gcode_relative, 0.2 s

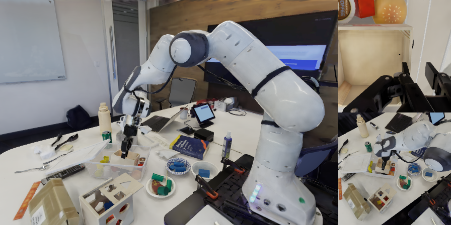R 615 196 130, -11 36 -93, -65 68 34, 30. Camera -98 560 650, 68 -65 -33, -68 -73 3

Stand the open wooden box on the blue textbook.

G91 G1 X-0.6 Y2.3 Z-5.7 A-0.3 B-0.1 C0.1 S29.9
